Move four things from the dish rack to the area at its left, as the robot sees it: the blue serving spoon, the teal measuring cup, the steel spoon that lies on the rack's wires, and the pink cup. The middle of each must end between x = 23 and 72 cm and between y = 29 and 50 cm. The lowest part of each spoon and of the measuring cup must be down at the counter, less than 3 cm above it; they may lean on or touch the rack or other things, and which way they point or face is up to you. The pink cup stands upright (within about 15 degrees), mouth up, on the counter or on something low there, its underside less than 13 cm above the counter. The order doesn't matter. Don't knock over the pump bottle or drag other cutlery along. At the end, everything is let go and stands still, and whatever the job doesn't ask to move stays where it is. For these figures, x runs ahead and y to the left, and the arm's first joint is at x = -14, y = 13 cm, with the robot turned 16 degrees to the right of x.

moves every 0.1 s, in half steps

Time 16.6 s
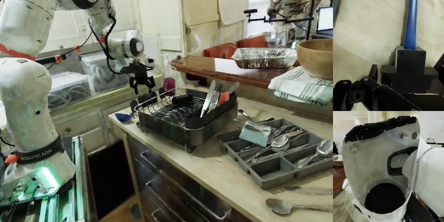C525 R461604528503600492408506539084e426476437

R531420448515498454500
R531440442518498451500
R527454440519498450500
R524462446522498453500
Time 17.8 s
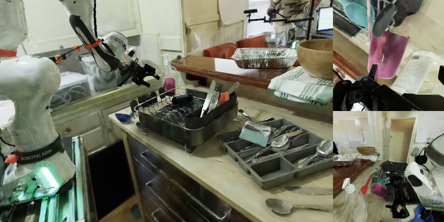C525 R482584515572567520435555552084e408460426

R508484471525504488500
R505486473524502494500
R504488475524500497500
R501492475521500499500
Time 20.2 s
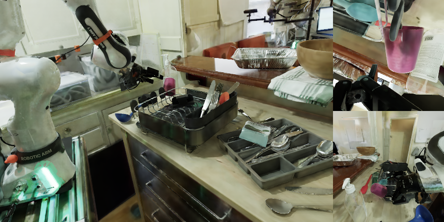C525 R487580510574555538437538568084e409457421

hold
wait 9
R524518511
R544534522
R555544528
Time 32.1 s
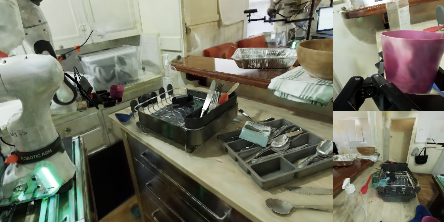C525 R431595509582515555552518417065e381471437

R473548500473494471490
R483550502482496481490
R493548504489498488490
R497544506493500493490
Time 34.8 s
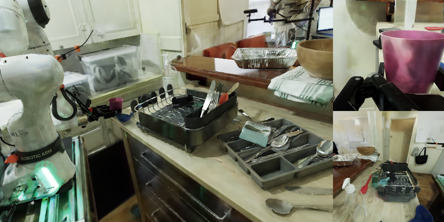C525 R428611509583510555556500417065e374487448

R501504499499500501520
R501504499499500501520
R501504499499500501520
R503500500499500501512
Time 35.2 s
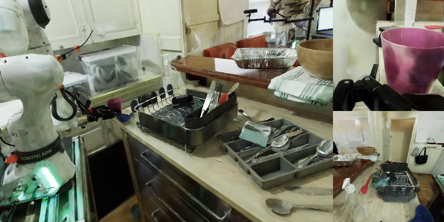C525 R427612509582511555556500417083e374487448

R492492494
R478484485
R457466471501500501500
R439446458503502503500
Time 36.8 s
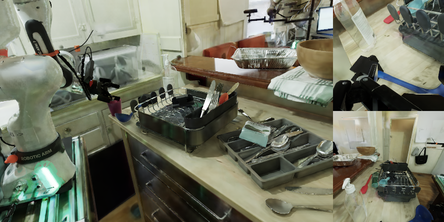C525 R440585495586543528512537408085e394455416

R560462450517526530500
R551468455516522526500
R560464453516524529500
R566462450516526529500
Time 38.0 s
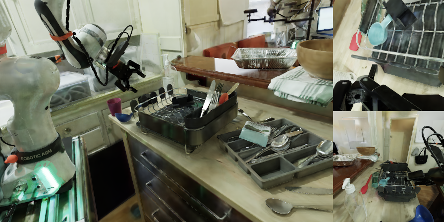C525 R471574481571571504456548424085e405448395

R579494471514542530500
R579498474513542529500
R576506479513544526500
R576514482512544525500
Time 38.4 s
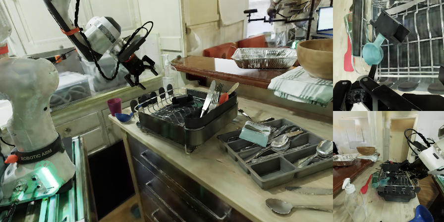C525 R483573476560580495433545441085e408448395

R573522485510544523500
R571528489510544523500
R570528490510544523500
R570528493512544525500
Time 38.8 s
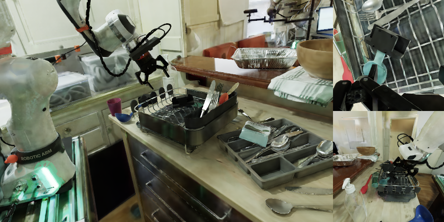C525 R493574473546588488416539462085e411450400

R567526493510544526500
R564524493509542524500
R547520495503530519500
R537518493502526517500
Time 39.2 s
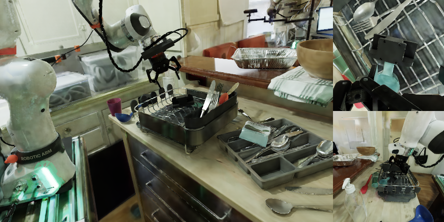C525 R502577473533593486406530482085e415452406

R527518491501524518500
R523514490501524521500
R519512491499518517500
R514510492498516515500
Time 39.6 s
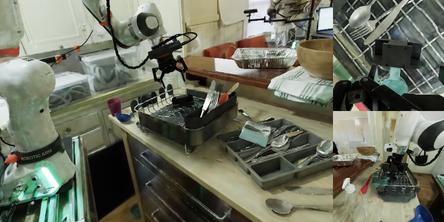C525 R507578472524596487403523494085e418454410

R510512493498514515500
R507512493496516517500
R507512493498516518500
R507510493498516518500
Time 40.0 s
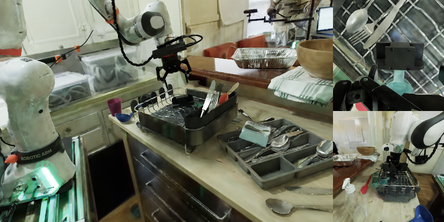C525 R509578471516598487401517502085e420456412

R503510494497510514500
R499508496495506510500
R493508498495502507500
R487506498495500507500
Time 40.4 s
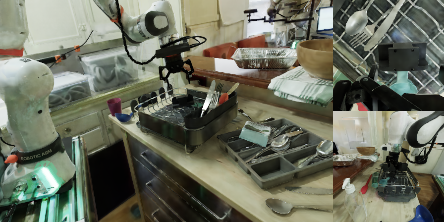C525 R511579471513598487401514505085e422457413

R486506497494500505500
R487506495494500505500
R492504497496500504500
R494504500
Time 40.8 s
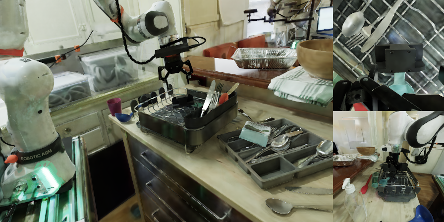C525 R510579471511598485401512505085e422457414

hold
hold
hold
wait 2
R507516499501494504491
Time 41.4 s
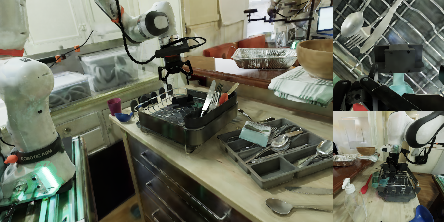C525 R509580471511598485401511504083e422458415

R517532498501488507491
R520548495501490507494
R522554491500494503500
R520554495
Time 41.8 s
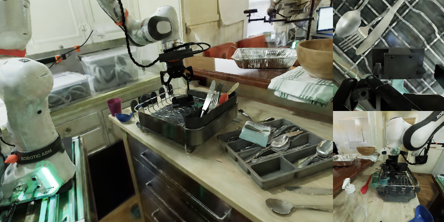C525 R510585469507599484400507500075e424460417

R516546499
R514536503
R514528503
R515524502506498497500
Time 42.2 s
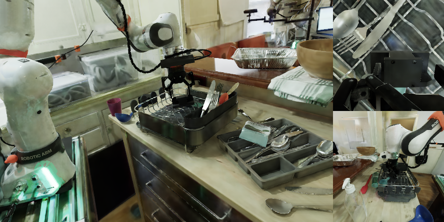C525 R511591469507598484400507500075e426462420

R514522501506498497500
R514518501506498497500
R513516502
R511516503
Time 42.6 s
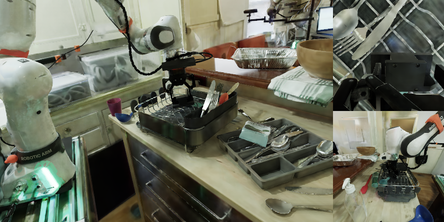C525 R511593469506599484400506499075e427463421

R511514503
R510510502
R510506502
R510504502
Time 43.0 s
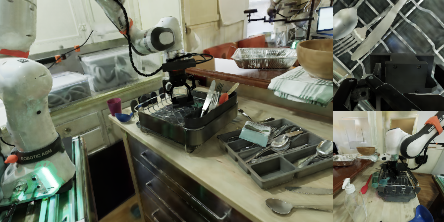C525 R511594469506599484400506499075e428463421

R510504505
R510504505
R507504502
R503502500
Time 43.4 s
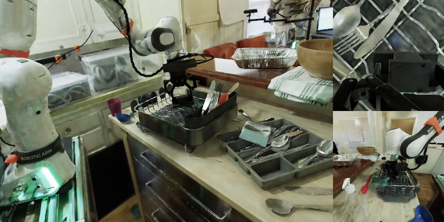C525 R513594469508599486400508499075e428463421

R499502499
R496500498
R496500498
R496500498
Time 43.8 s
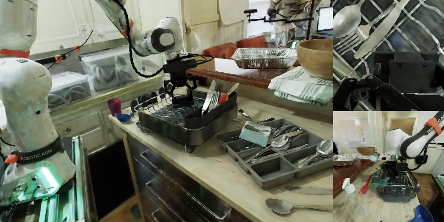C525 R513595469508599486400508499075e428463421

R497498497
hold
hold
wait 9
R500500500499500499460
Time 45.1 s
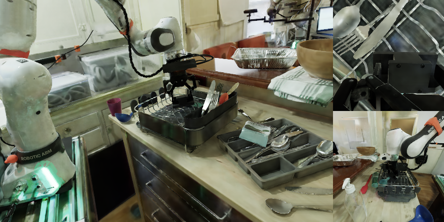C525 R512595469508599486400508499074e428463420

R500500500499500499460
R500500500499500499460
R500500500499500499460
R500500500499500499460
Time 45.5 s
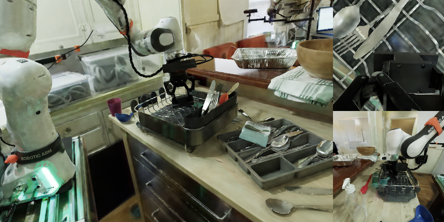C525 R512595469508599486400508499055e428463420

R501500501499500499460
R501500501499500499460
hold
R500488500
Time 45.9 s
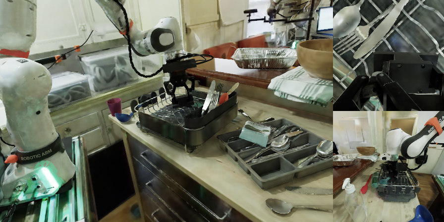C525 R512595469508599486400508498055e428463420

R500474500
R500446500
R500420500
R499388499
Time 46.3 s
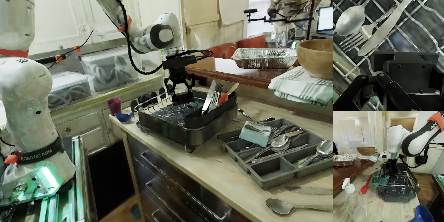C525 R513589469509599487400509497055e426461418

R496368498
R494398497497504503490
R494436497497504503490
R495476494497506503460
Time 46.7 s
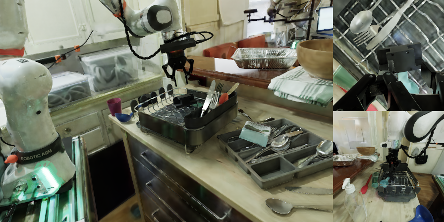C525 R513574470510599488400509497038e422456411

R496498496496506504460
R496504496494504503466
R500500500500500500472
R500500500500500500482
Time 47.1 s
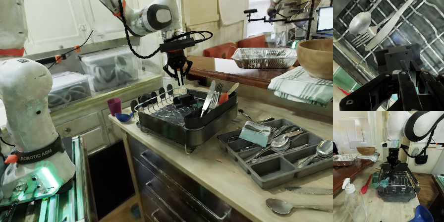C525 R512574469509599487400509498004e422456411

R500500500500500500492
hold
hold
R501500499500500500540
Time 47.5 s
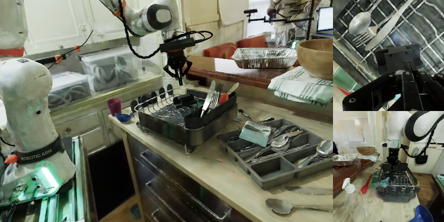C525 R512574469509599487400509498002e422456411

R501500499500500500540
R501500499500500500540
R501500501500500500540
R504510504501492501540
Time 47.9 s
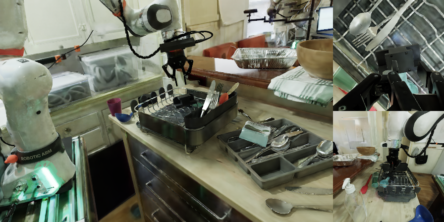C525 R512574469509599487400509498036e422456411

R507520507500484503540
R511542512500470506536
R518562516500460508526
R518556519501468507517
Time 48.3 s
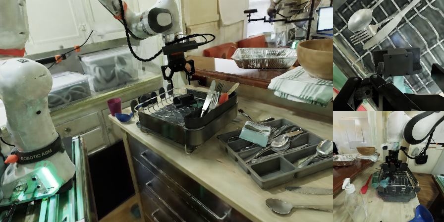C525 R512579469508599486401506486072e423457413

R519560515504478504508
R521554514506488503500
R519550512506492503500
R516546512507494502500
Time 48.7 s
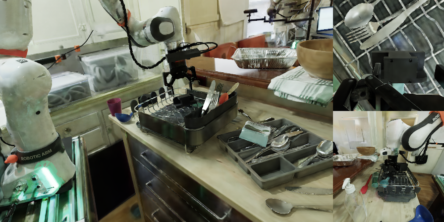C525 R513586469508599485402505480076e426460417

R516540512507496502500
R514534512507496502500
R512530510507496502500
R511528512507496502500
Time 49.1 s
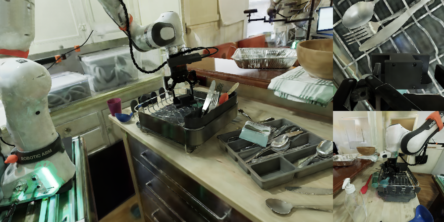C525 R514590468508599485402505479076e428462418

R511522512507496502500
R511522512507496502500
R509522510507496502500
R509520510508498503500
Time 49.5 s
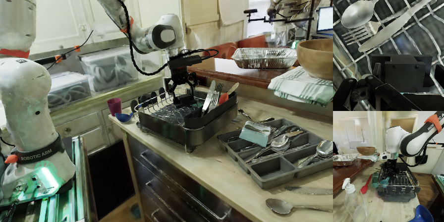C525 R514592468509599485402505479076e428462419

R508516512508498503500
R508512512507498502500
R509510513507496502500
R509508513507496502500
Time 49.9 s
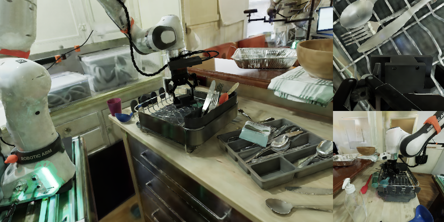C525 R514593468508599486402505479076e429463420

R508508512507496502500
R508508509506498503500
R508506506
R505502506
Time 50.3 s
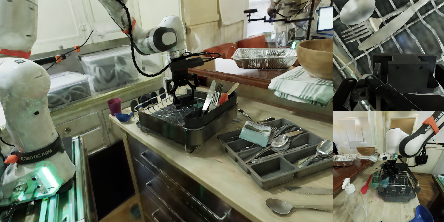C525 R515594469507599488403504478076e430463419

R504500504
hold
hold
hold
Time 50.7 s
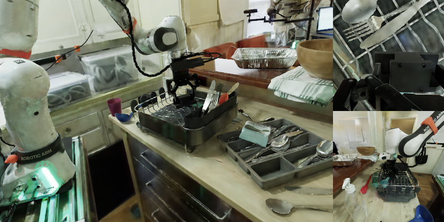C525 R516594470507599489403504478076e430464420

hold
hold
R499500499499500499460
R499500499499500499460
R499500499499500499460
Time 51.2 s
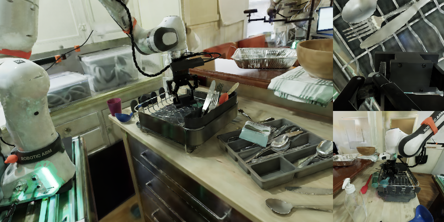C525 R516594470507599489403504478059e430464420

R499500499499500499460
R497500500499500499460
R497500500499500499460
R497500500499500499460
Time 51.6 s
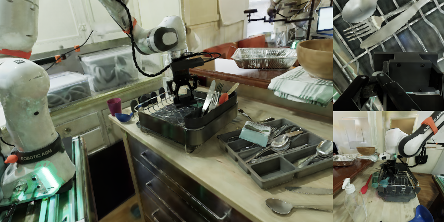C525 R516594470507599489403504478055e430464420

hold
R499486499
R499472496
R500442494
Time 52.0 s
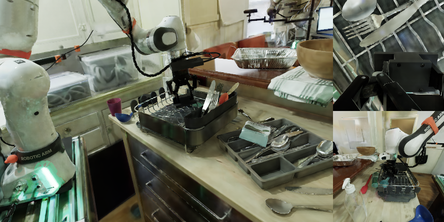C525 R515594471508599489403505477055e430463419

R500412494
R499382493
R495364491
R493394490
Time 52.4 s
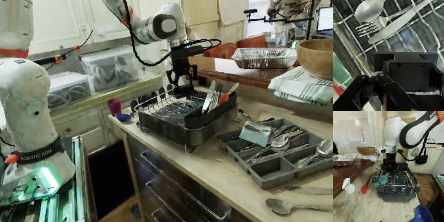C525 R517580471509599489403506476055e427460415

R491430490
R491466490
R492486488
R493492490
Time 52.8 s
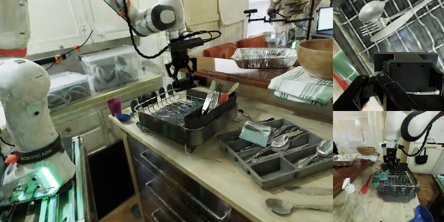C525 R516575471508599490403506476055e425458412

R493492490
R495490491
R496490496
R497490497
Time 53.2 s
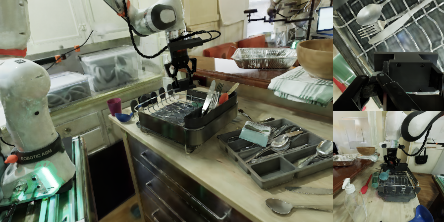C525 R516575470508599488403505478055e425457412

R499492499
R500496500
hold
hold
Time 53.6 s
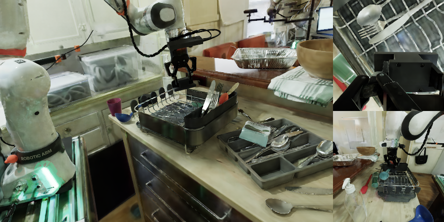C525 R516574470508599488403505478055e424457412

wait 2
R493500510503510500490
R486498521503518500490
R474494537504532499490
R467492550507542499490
